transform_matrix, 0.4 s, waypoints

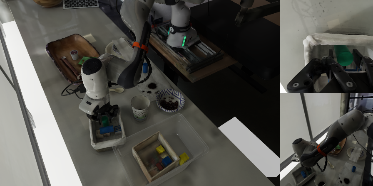R 670 333 52, 0 0 -100, -95 30 0, 44. Camera 805 874 871, -33 -56 -76, -86 51 0
matrix: -0.297 -0.955 -0.003 0.670 -0.955 0.297 0.003 0.333 -0.002 0.003 -1.000 0.052; gripper: 0.044

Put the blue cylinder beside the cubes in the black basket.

matrix: -0.297 -0.955 -0.001 0.626 -0.955 0.297 0.000 0.320 0.000 0.001 -1.000 0.154; gripper: 0.049
